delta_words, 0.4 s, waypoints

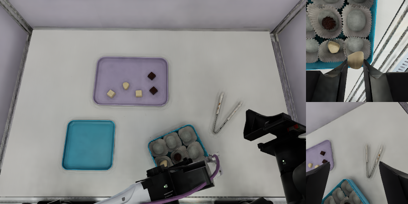R 277 466 110, 14 33 93, 90 35 -26, 86. L 71 663 -33, 35 93 10, 38 -4 -93, 24. Camera 760, 0 95 32, 100 0 0

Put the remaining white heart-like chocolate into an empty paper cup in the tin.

R right 0 L left 1 down 10 away 1 tipaway 1 ccw 2 tipleft 1 close 17
